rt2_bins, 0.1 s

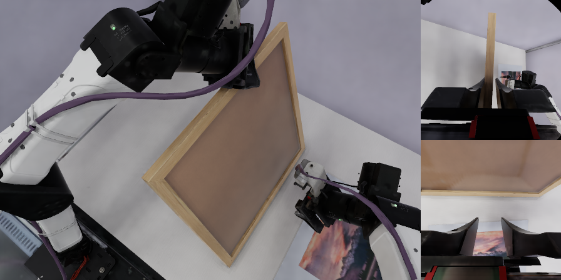R 405 -106 90, 6 67 -74, 100 -4 5, 58. L 451 122 360, 77 -28 -57, 2 -89 46, 25. Camera 137 -6 756, 37 26 -89, 57 -82 0

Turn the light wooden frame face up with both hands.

0 128 128 125 128 128 128 86 128 129 127 129 128 128 215
